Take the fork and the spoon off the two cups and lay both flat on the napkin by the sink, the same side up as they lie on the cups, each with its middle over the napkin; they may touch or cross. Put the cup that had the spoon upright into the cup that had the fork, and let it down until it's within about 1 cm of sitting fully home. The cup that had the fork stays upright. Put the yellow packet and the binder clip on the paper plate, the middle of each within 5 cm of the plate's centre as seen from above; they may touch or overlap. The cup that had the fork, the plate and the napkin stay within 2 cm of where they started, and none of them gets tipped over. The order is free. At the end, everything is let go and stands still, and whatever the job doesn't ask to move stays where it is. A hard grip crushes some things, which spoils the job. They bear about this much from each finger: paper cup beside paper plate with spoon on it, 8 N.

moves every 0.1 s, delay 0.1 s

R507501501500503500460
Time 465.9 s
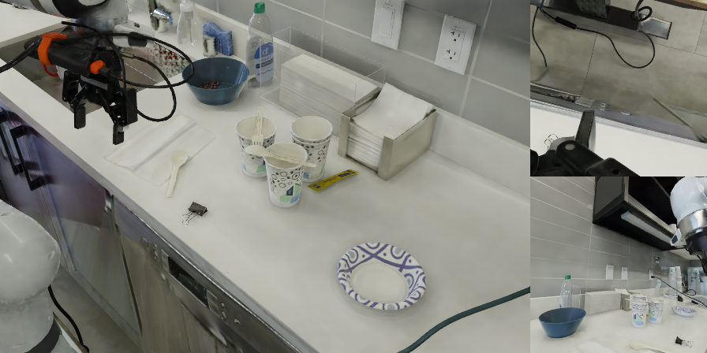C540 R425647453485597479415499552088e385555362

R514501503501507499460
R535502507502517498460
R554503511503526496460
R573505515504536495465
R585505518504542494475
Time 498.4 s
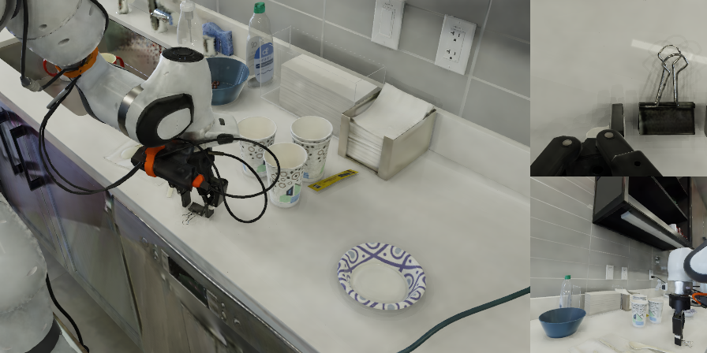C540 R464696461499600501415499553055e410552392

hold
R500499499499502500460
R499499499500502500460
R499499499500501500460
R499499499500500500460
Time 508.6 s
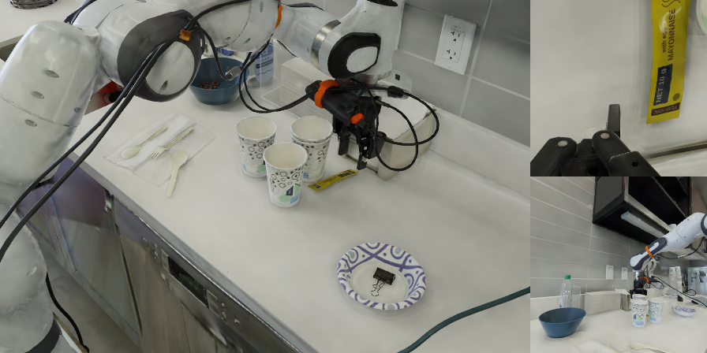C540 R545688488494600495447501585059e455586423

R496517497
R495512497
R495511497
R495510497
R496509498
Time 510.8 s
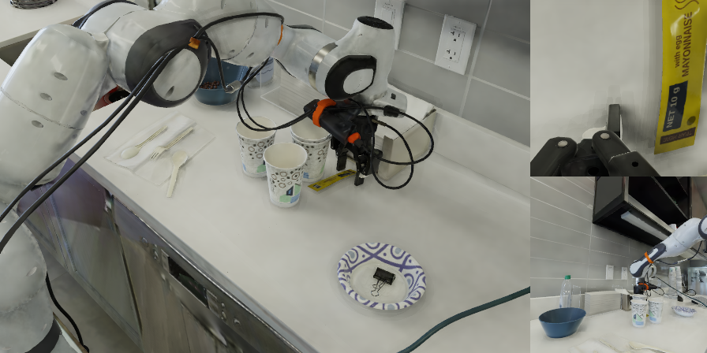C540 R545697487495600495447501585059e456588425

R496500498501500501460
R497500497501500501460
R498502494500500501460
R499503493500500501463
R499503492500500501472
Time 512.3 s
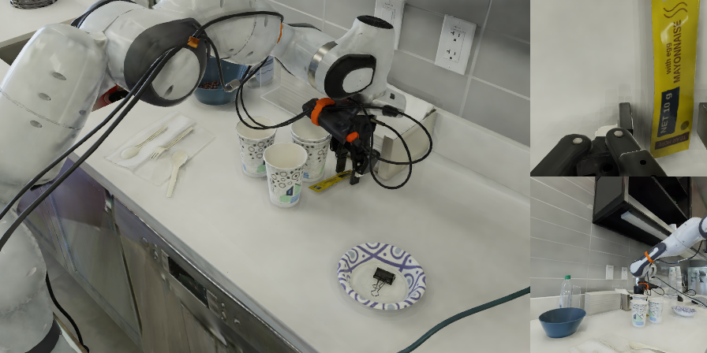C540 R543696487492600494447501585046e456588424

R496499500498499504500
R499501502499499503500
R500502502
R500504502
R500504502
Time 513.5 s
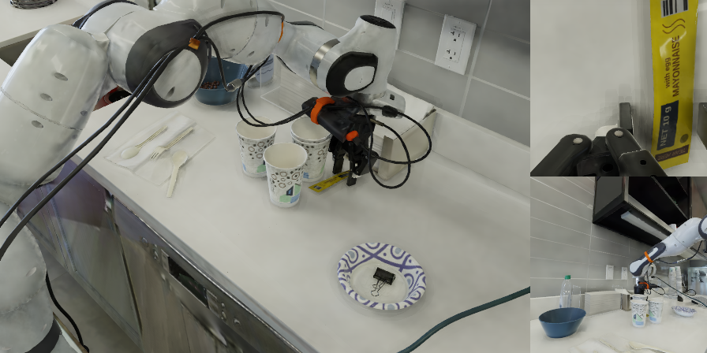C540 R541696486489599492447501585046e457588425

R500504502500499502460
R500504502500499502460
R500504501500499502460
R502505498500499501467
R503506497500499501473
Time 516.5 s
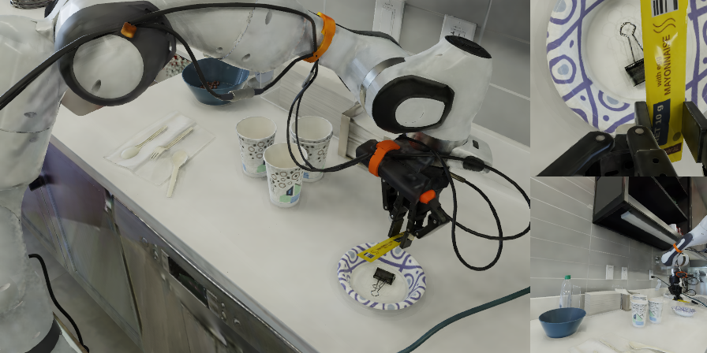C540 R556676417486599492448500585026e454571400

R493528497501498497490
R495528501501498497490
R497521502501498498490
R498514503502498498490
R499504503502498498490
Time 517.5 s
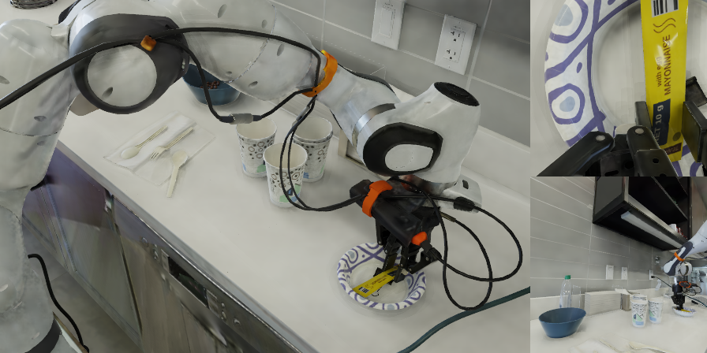C540 R554691413486599491447501585026e457574400

R497491503
R496492502
R496493502
R496496501
R498499500
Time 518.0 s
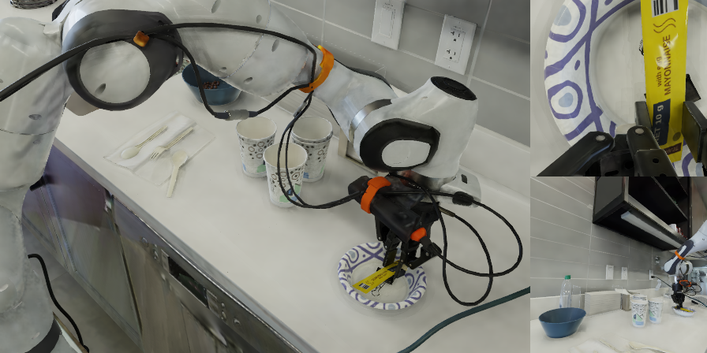C540 R554689414488599492446500584026e455572400

hold
R501502500
R502502500
R502501500
R502501500
R502501500
R502501500
R502501500
R502501500
R502501500
R502501500
R502501500
R502501500
R502501500
R502501500
R502500500
hold
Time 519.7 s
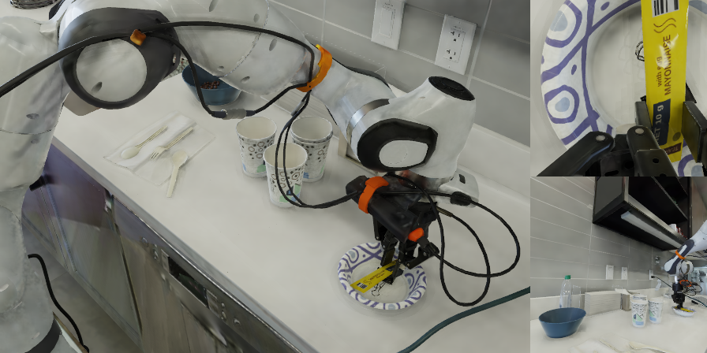C540 R553689414488599492446500584026e455572399

hold
hold
hold
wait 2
R499500499500500500515
R499500500500500500515
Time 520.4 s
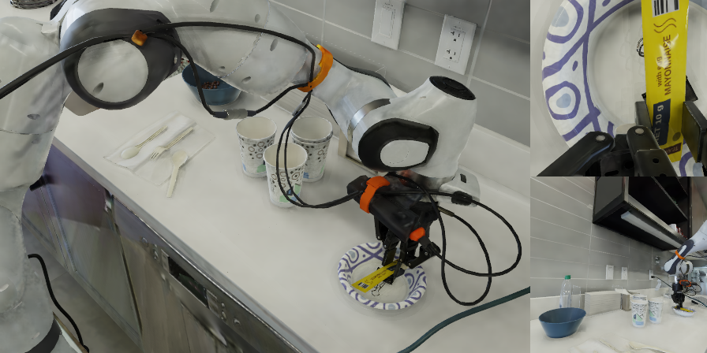C540 R554689414488599492446500584026e455572400

R499494500500500500515
R499488500500500500508
R497473503
R492460505
R480456518501500500500
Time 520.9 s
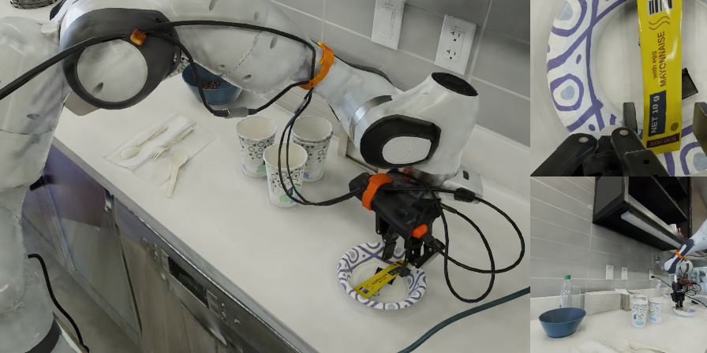C540 R555687415489599493446500584041e454571399

R468457529
R453462543501501498500
R441468553501502497500
R433471558501502497500
R431473558501502496500
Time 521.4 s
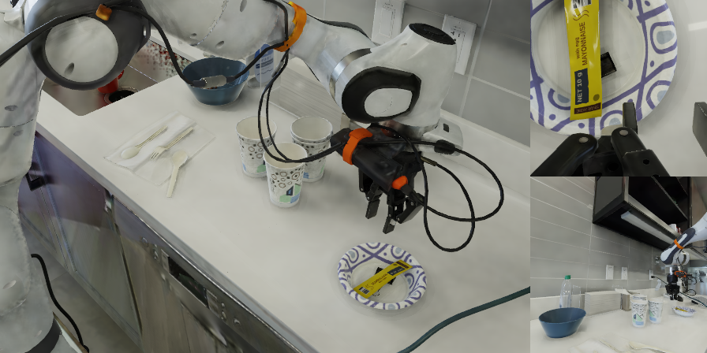C540 R546673430490599495445498583041e445565400

R432473555501502495500
R434474552501502494500
R436474551501502493500
R437474550501502493500
R444476543500502493500
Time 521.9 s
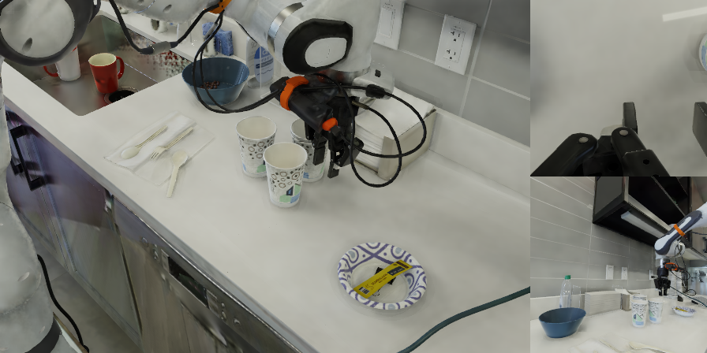C540 R524663456494600500445497583041e431558399

R450479537500502494500
R464485523499502495500
R475490512499502495500
R486495501499502496500
R492498495498503497500
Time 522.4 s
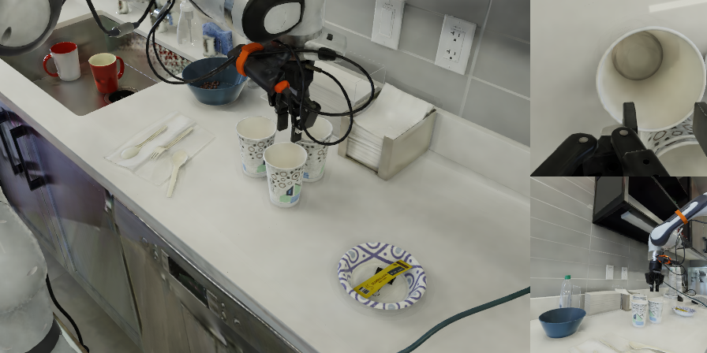C540 R510657472497600501444497583041e423555397

R494499493498502497500
R495500493498502497500
R495500493498502497500
R495499493498502497500
R495499494499502497500
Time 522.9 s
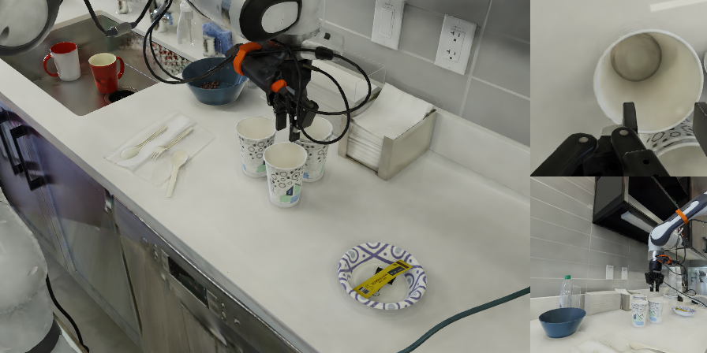C540 R509657471498600501445498584041e422555397

R495498496
R497498497
R499499499
hold
R502501501
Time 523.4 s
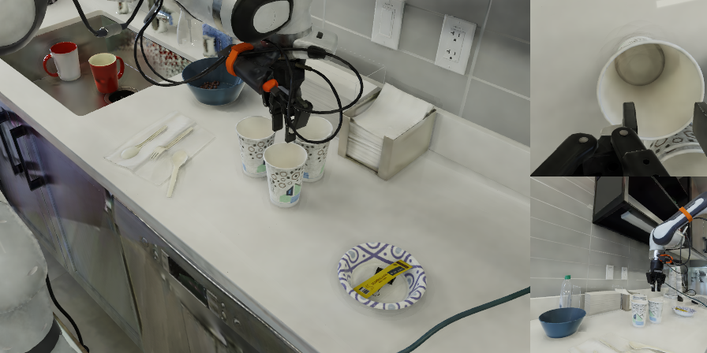C540 R508656470500600500446500584041e420554395

R502502501
R502501501
R502501501
R502501501
R502501501
R502501501
R502501501
R502501501
R502501501
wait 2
R501499502
R501499502
hold
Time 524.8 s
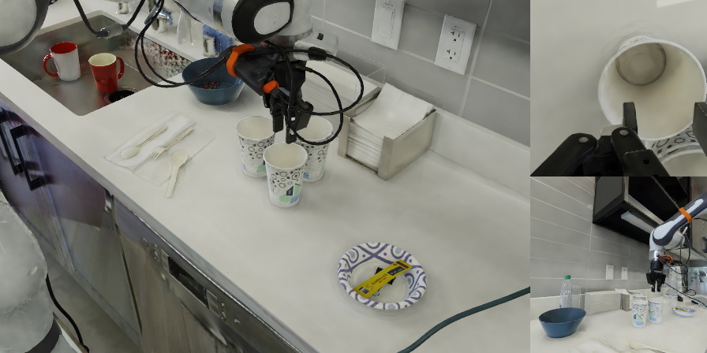C540 R508657470500600500446500584041e420554396

hold
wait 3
R499505499
R500510499
R500521499
R501531499
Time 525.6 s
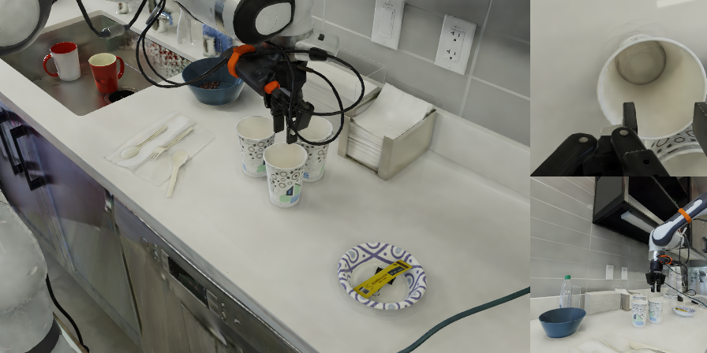C540 R508658471500600500446500584041e421554396

R500534499
R498534498
R497527498
R497521498
R497512498
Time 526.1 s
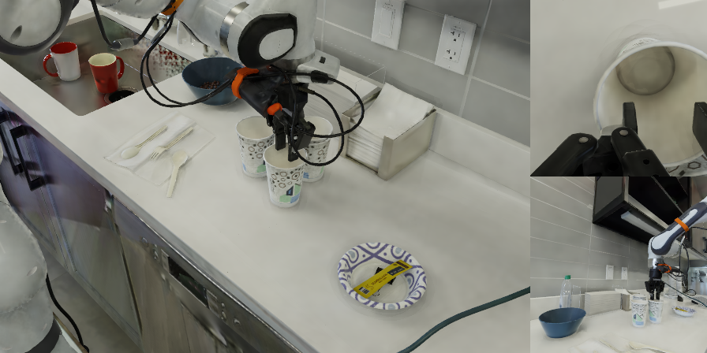C540 R509669471500600499447500585041e425556399

R497506497
R496502497501499500513
R496501497501499500513
R496501497501499500510
R496501497
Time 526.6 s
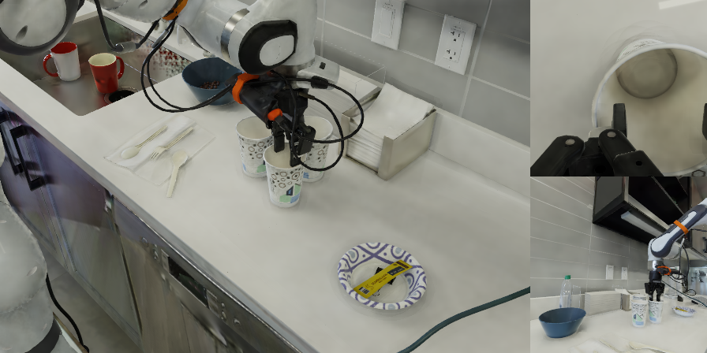C540 R509671471500600499447500585054e426556400

R496500497
R497499498
R497498498
R497497499
R498497499
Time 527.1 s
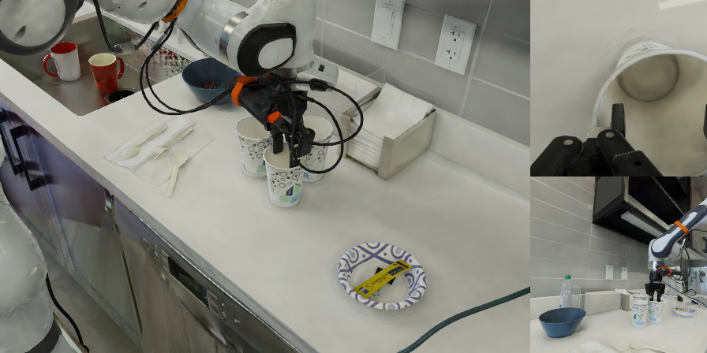C540 R509671470500600499446500584054e426556400

R498498500
hold
hold
hold
R501504501
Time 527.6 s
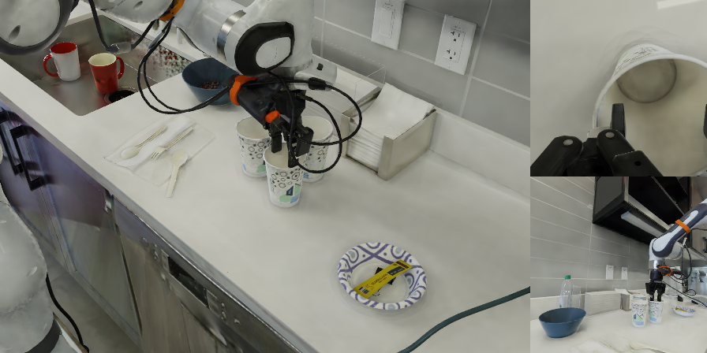C540 R508671470500600500446500584054e425556399

R501508501
R501513501
R501515501
R502513501
R503511502
R503510502
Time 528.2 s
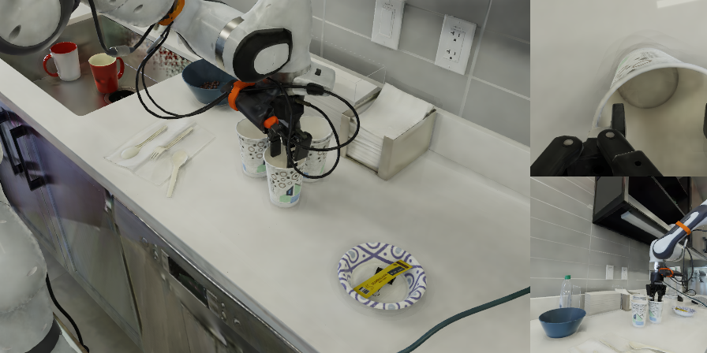C540 R508673470500600501446499584054e425556399

R503510502
R503510502
R502509502
R502509502
R502508501
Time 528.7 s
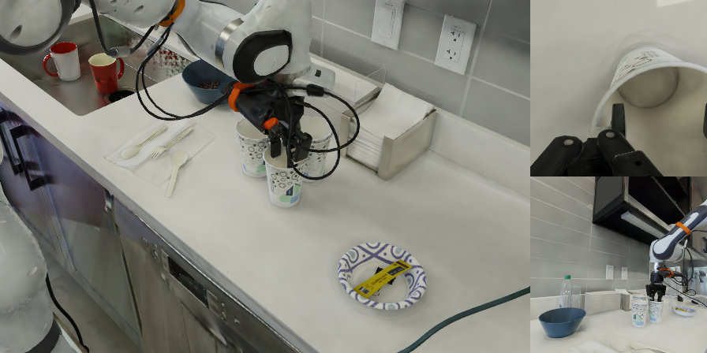C540 R508674470500600501446499584054e425556400

R502507501
R501506501
R501504501
R501503501
R501502501
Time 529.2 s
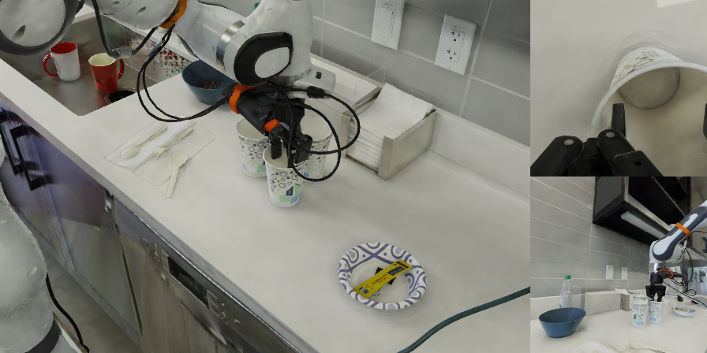C540 R508675470500600501446500584054e426556400

R501502501
hold
R501501501
R500500500
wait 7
R500493500
R500487500
R500469500
R500451500
R501429501
R499413499
R493410505
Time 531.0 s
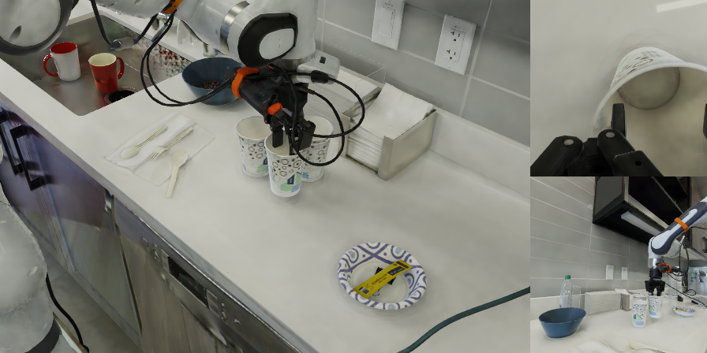C540 R509665471498600499446500584054e424556399

R488413511
R477436528
R468458544
R464480554
R463492557500503499500
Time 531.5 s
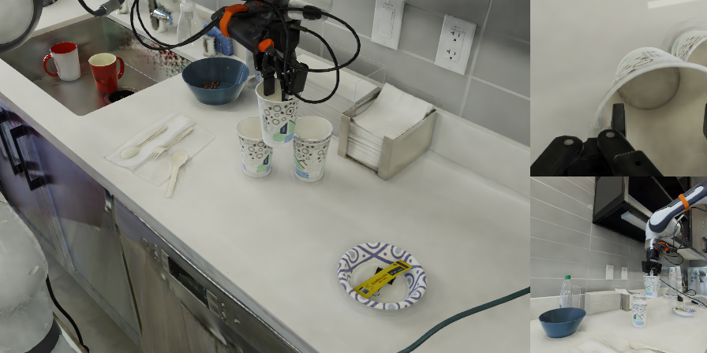C540 R503641479499600501444499583054e419554396

R473497545500503499500
R484497533499504499500
R495494518500504498500
R501492509500504498500
R503490503500503498500
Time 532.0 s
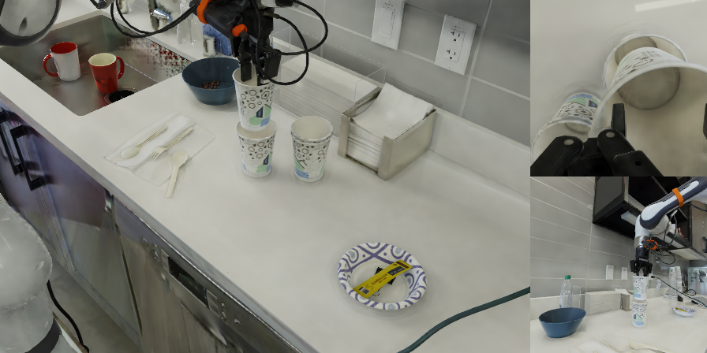C540 R494643494498600501443498582054e420555401

R502489502500503498500
R502488502500503497500
R502489501500503498500
R501490500500503498500
R500493499
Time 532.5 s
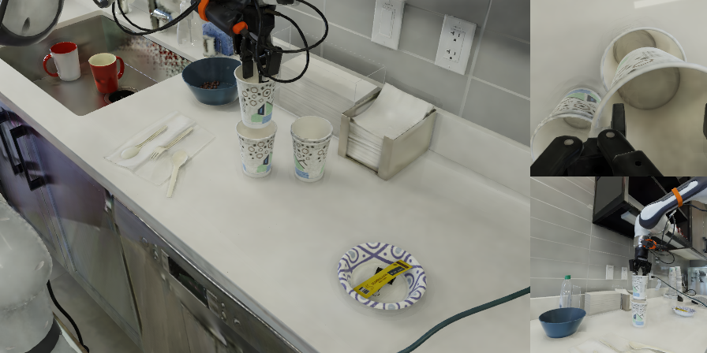C540 R494642495499600502445498583054e421555401

R499496497
R498497496
R498498496
R499499497
R499500497
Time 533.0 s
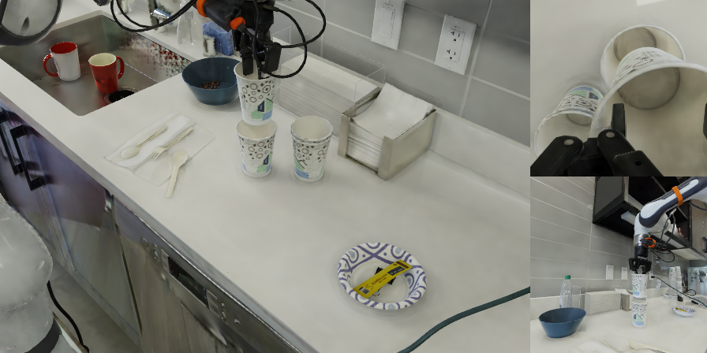C540 R494640495500600501446499584054e420555401

R500501498
R499502498
R499502499
R499502499
hold
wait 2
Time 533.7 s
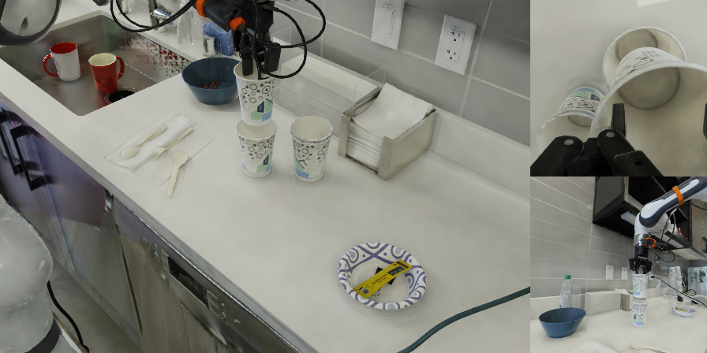C540 R494641494500600501446499584054e420555401

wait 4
R501507501
R501513501
R501526502
R501537502
R502546503
R502552504
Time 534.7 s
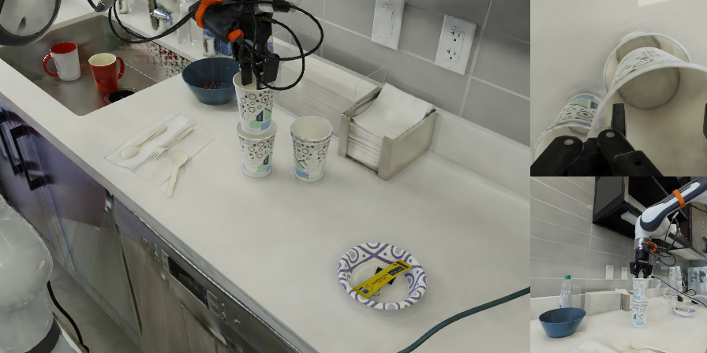C540 R493647494500600501446499584054e420555401

R503549504
R503543504
R504534504
R504526504
R504522504
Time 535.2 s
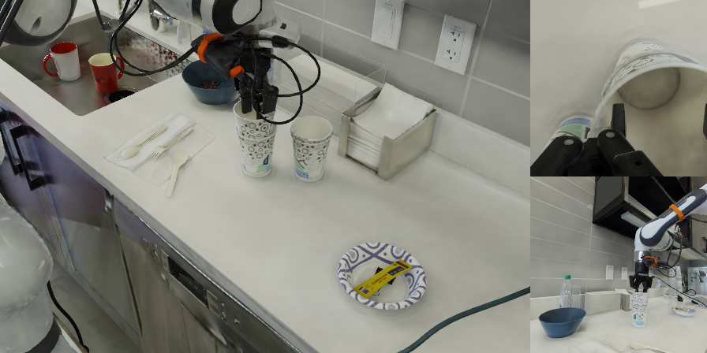C540 R493663493500600501446499584054e423557404

R503521504
R503521504
R503520504
R504515504
R504510504
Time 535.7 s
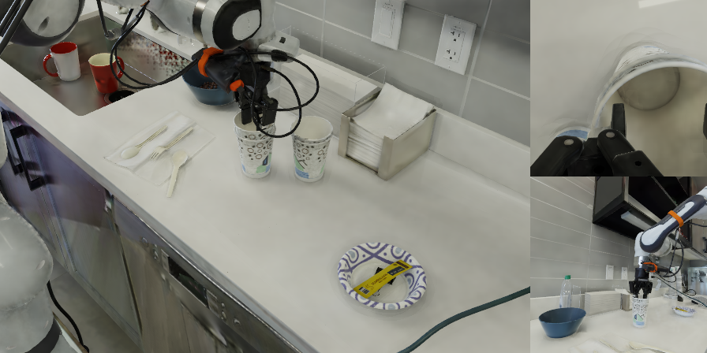C540 R493670493500600501446499584054e424557405

R504506504
R504504504
R504504504
R504504504
R504504504
R503503503
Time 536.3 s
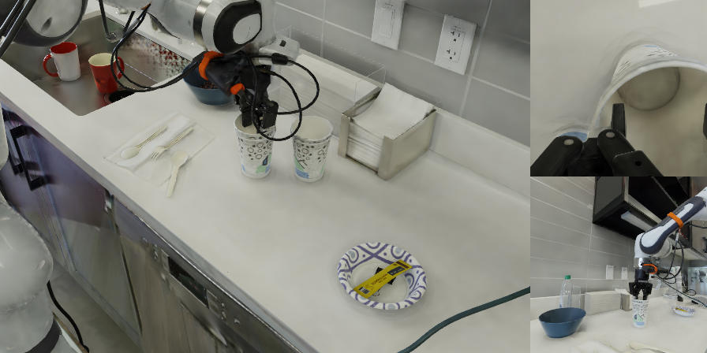C540 R493671494500600501446499584054e425558406

R503502503
R502500503
R502498503
R501498502
hold
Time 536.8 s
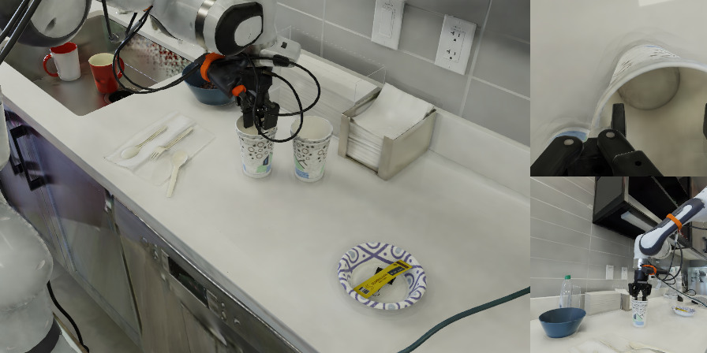C540 R494672494500600501446499584054e426558407

hold
hold
hold
R499500499499500500482
R499500499499500500482
R499500499499500500485
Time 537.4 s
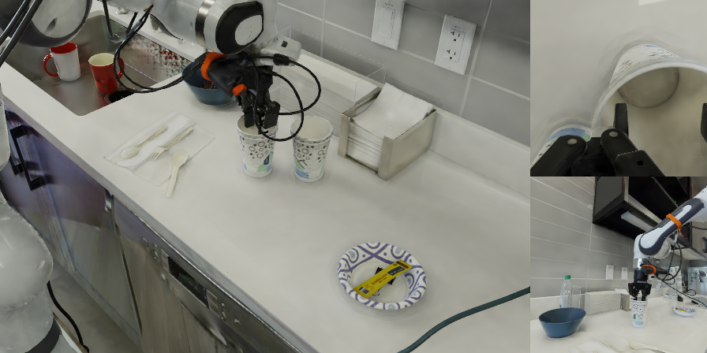C540 R494671495501600501446499584041e426558407

R499500499499500500495
hold
R500500500
hold
hold
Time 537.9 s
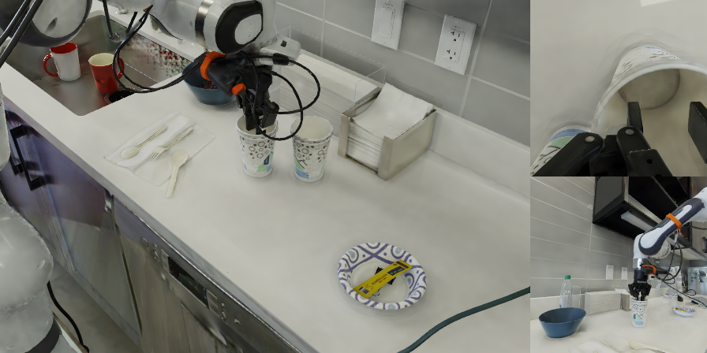C540 R494671494501600500446500584036e426558407

hold
R500495500
R500489500
R499474499
R499460499
R491449488501500500540
R482443478501500500540
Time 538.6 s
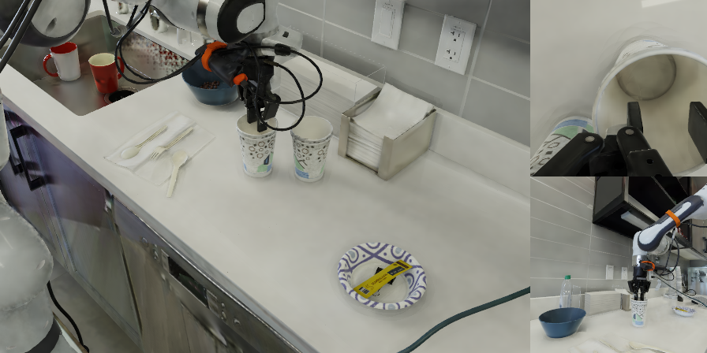C540 R495665495500600500446500584037e424558406

R474448468501500500540
R469454462501500500540
R471469465501500501531
R474480471502500501522
R481492480502500501513
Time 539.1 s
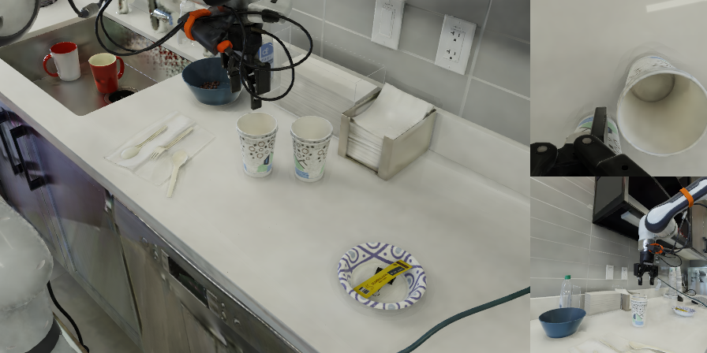C540 R489648487501600498446502584079e416553396

R486499487
R490502492
R492503494
R492502495
R494500497
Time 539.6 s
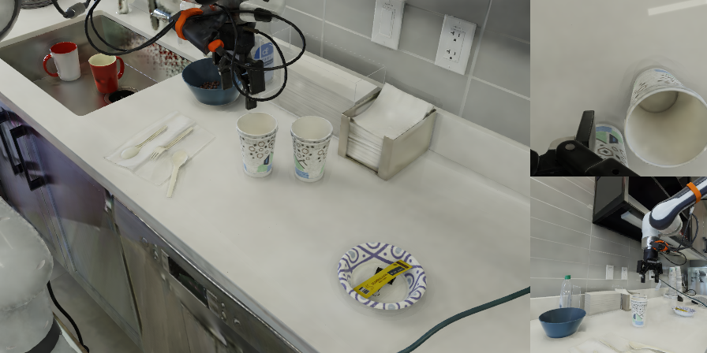C540 R486647483501600498446502584088e412552393

R496499498
R499498500
hold
hold
R502501501
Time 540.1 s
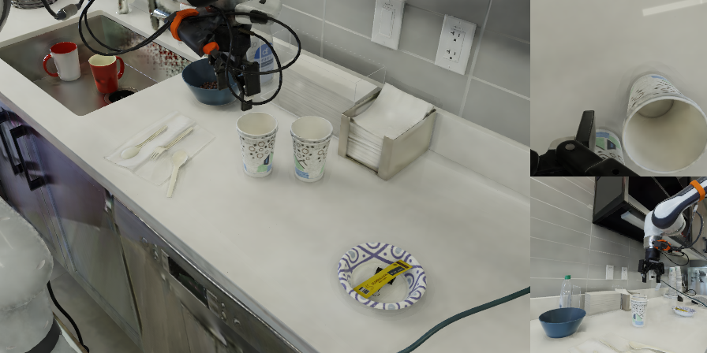C540 R484646482500600500447500585088e411552391

R502501501
R502501501
hold
hold
hold
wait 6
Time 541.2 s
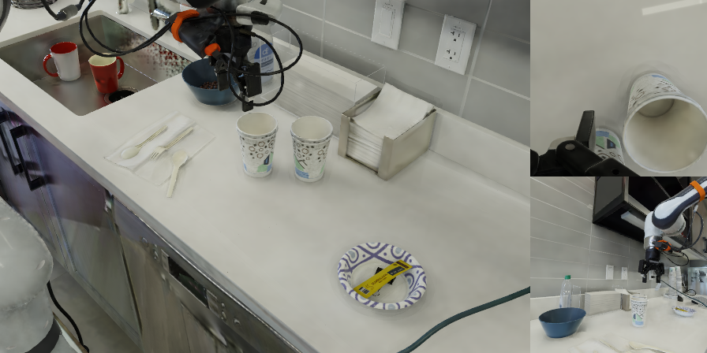C540 R484646482500600500446500584088e411552391

hold
hold
hold
hold
hold
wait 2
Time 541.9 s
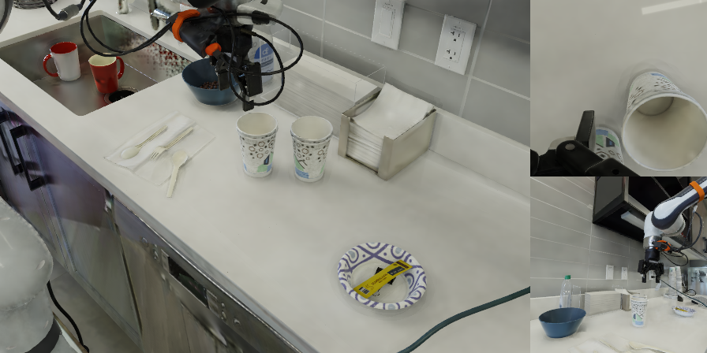C540 R485646483500600500446500584088e411552391

hold
hold
hold
hold
hold
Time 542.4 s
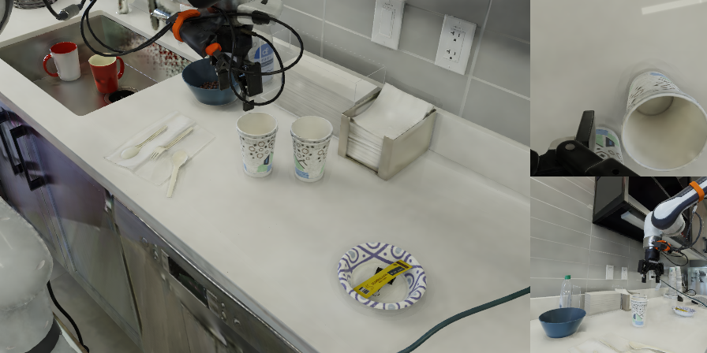C540 R485646483500600500446500584088e411552391

hold
hold
hold
hold
hold
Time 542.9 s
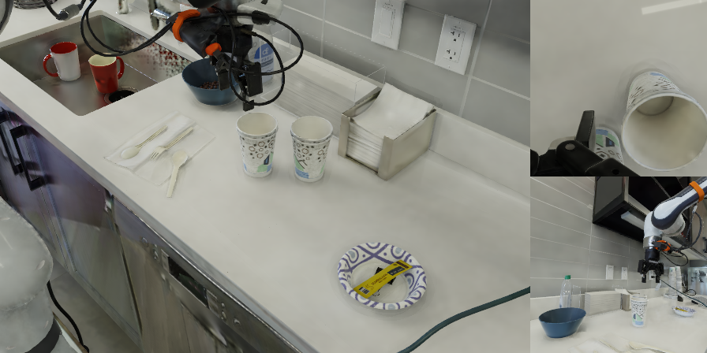C540 R485646483500600500446500584088e411552391

done
